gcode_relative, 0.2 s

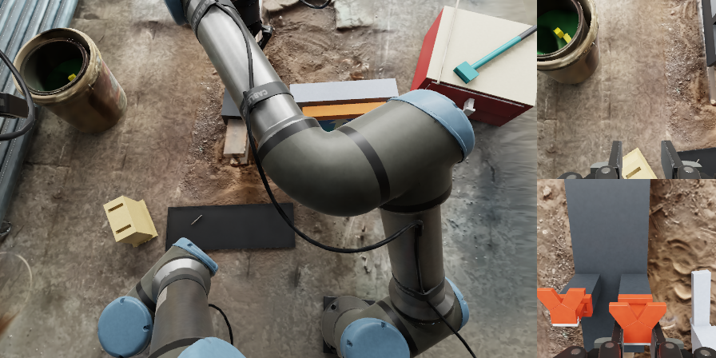R 679 65 196, -19 1 -98, -2 -100 -1, 23. L 359 390 436, 34 0 -94, 0 -100 0, 35. Camera 159 -57 831, 27 6 -96, 8 -100 -4

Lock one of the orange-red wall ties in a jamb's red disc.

T1 G91 G1 X-0.4 Y0.0 Z25.0 A0.0 B0.0 C0.0 S0.3
T2 G91 G1 X0.0 Y0.0 Z0.0 A0.0 B0.0 C0.0 S35.5
